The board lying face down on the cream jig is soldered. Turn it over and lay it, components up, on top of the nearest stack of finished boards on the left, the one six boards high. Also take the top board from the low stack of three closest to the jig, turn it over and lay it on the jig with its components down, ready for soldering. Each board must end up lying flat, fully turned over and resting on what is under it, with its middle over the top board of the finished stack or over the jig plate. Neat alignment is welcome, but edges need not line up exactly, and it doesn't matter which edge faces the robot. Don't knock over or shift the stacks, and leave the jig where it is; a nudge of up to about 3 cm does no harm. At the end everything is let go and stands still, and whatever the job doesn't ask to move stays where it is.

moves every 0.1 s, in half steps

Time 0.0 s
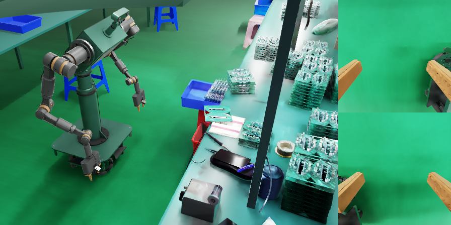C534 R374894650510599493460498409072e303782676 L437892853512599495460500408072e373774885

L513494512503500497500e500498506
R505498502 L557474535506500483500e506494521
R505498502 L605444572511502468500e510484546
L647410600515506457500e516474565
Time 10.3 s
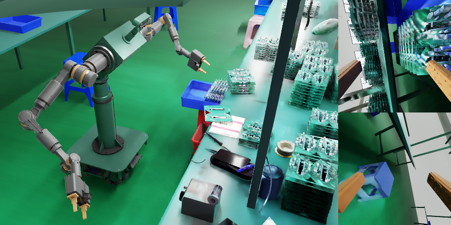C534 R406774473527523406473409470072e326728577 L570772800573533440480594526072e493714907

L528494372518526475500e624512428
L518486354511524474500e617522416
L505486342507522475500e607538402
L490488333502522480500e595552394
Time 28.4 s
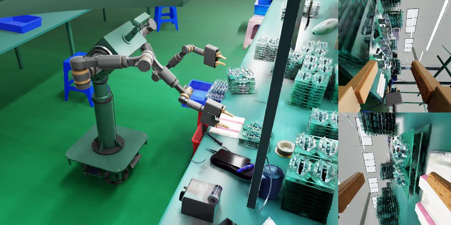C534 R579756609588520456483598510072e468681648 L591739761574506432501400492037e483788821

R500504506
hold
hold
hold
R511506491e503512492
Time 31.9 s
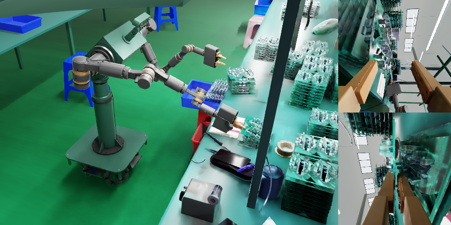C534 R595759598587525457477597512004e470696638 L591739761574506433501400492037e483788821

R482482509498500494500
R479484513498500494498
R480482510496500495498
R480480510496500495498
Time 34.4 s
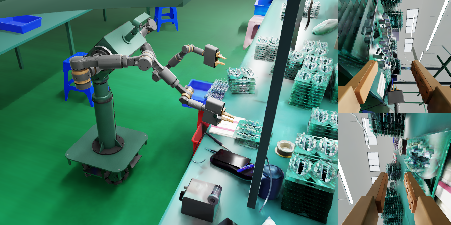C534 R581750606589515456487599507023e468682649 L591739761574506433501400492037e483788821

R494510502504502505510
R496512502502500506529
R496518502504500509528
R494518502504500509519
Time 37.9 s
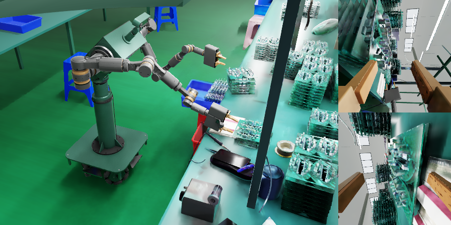C534 R584761604587524457479597511073e469688646 L591739761574506433501400492037e483788821

R509502494
R509502494
R509502494
R509500494
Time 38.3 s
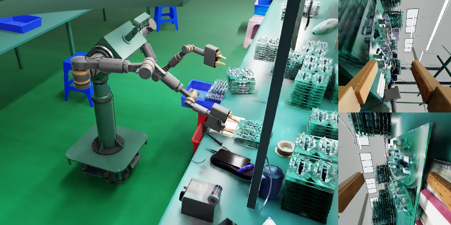C534 R586761603587523457479597511073e469690644 L591739761574506433501400492037e483788821

R507500495
R505500496
R505502496
R505500496
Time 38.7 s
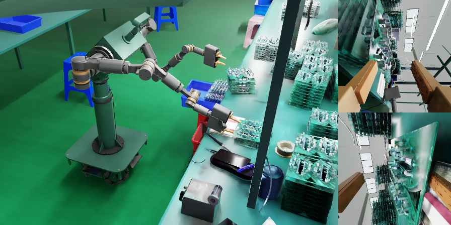C534 R588761602587523457479597511073e470691644 L591739761574506433501400492037e483788821

R505500496
R506500498
R504502498
R503500497
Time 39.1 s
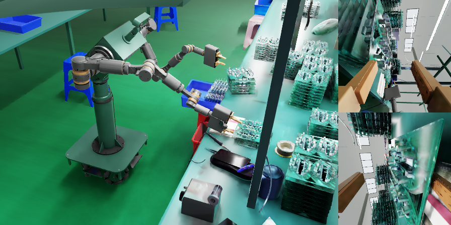C534 R589761602587523456479597511073e470692643 L591739761574506433501400492037e483788821

hold
R501498497500500500486
R500498500501500502486
R498498501501500502478
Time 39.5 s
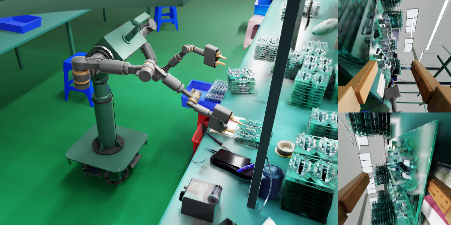C534 R589762602587525457478597511057e470692643 L591739761574506433501400492037e483788821

R498496501500500500483
R499496498500500500477
R499498498500500500483
R498498501500500500477
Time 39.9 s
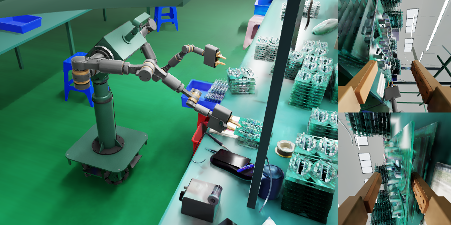C534 R588762602587525457478597511028e470692643 L591739761574506433501400492037e483788821

R498498501500500500483
R500496500500500500476
R500498500500500500482
R498496501500500500491
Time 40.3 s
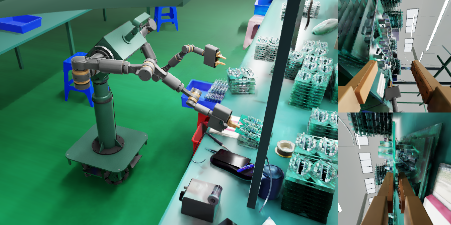C534 R588760602587524457478597510005e470691643 L591739761574506433501400492037e483788821

R497496499
hold
hold
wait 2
R494490502499500498498
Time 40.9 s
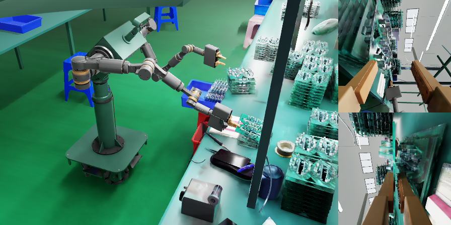C534 R588759601587524456479597511004e469690643 L591739761574506433501400492037e483788821

R489478505498500494498
R487474505497500493498
R490474506497500493498
R490472506495500493498
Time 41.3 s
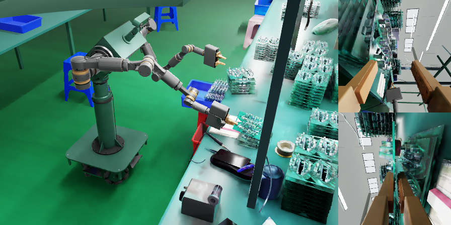C534 R585756603588520456483598510004e469687645 L591739761574506433501400492037e483788821

R491478506
R491478506498500494498
R489474505497500493498
R487474505495500493498
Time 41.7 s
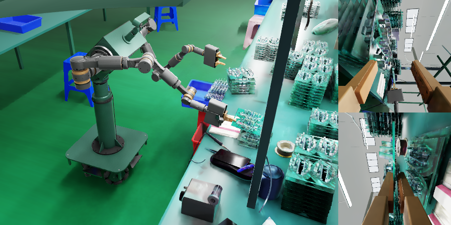C534 R583751604588515456487599508004e468683648 L591739761574506433501400492037e483788821

R489472505495500493498
R490472506498500494498
R490476506498500494498
R494488502
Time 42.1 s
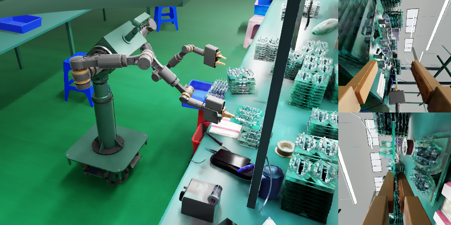C534 R581746605589510455491599506004e467681650 L591739761574506433501400492037e483788821

hold
hold
hold
R501498497e500502500
R504492488504504494498e501506497
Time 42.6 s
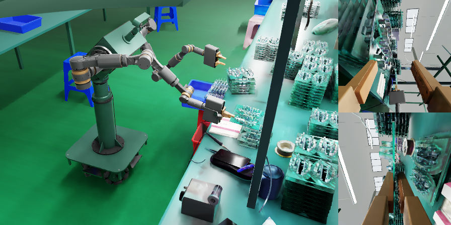C534 R581745605589510455492600506004e467681650 L591739761574506433501400492037e483788821

R507484475508508488498e502512495
R512478465510510483498e505518491
R512470456512512478498e506522489
R511464448517514474498e505526487
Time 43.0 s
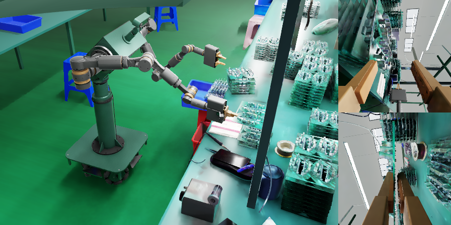C534 R584739597586501449508599515004e468685648 L591739761574506433501400492037e483788821

R511458443519516468498e505532485
R510454440522518463498e506538483
R507454437524516458498e505544481
R503454438527514455498e504548479
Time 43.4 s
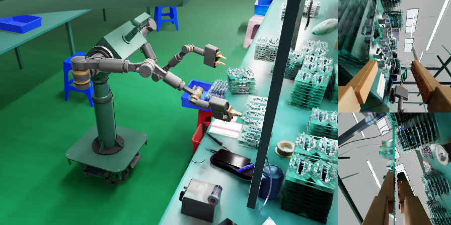C534 R586730586578489439534590527004e469691645 L591739761574506433501400492037e483788821

R497454441528514452498e504550479
R495456446531512449498e502556478
R492462454532508446498e500560478
R490468465533506443498e497562477
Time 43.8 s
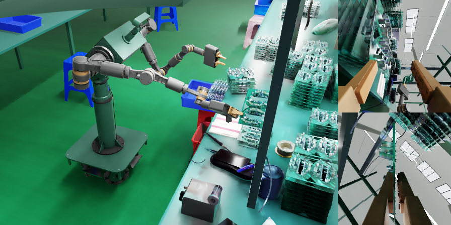C534 R584720574563476427571555543004e470704640 L591739761574506433501400492037e483788821

R488474475535502443498e495566476
R487484484537498442498e493566477
R491486499535496443498e490570476
R489502509539492443498e487570479
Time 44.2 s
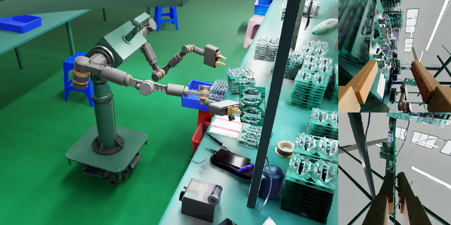C534 R582717572553473420584505554004e468718635 L591739761574506433501400492037e483788821

R488516518542488444498e484562483
R493520535542484448498e481564484
R493530546545482451498e476568479
R497532562544478454498e477560486
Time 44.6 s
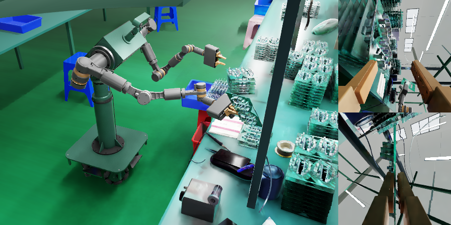C534 R580721580553480418569455556004e464731631 L591739761574506433501400492037e483788821

R495542573545476458498e474560485
R495548582548476463498e472558485
R492552592547474468498e471556488
R489554600547474472498e469554487
